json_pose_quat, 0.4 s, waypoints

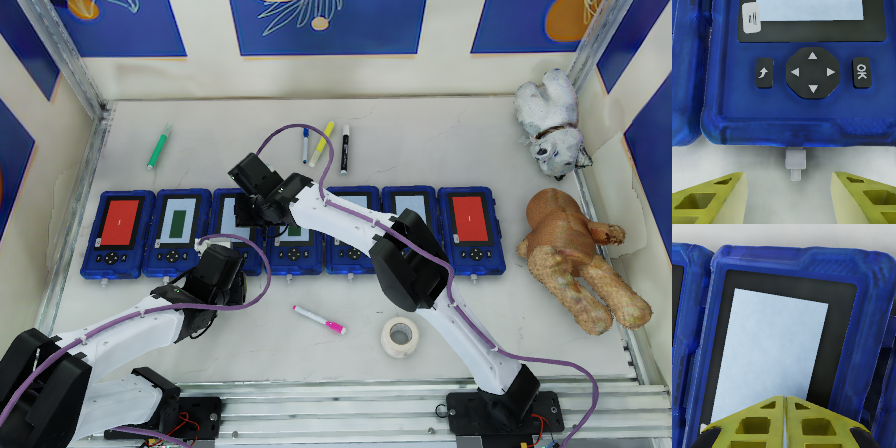R 399 179 49, 36 45 -82, 21 -89 -40, 0. L 252 218 32, 59 1 -81, 1 -100 -1, 42. Camera -159 -6 970, 50 0 -87, -1 -100 -1
{"right": {"position": [0.399, 0.179, 0.049], "rotation": [0.225, -0.951, -0.061, -0.203], "gripper": 0.000}, "left": {"position": [0.252, 0.218, 0.032], "rotation": [0.007, -0.951, -0.003, -0.309], "gripper": 0.042}}

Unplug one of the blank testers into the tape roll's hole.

{"right": {"position": [0.396, 0.195, 0.046], "rotation": [0.242, -0.944, -0.058, -0.216]}, "left": {"position": [0.263, 0.215, 0.024], "rotation": [0.002, -0.948, 0.003, -0.317]}}
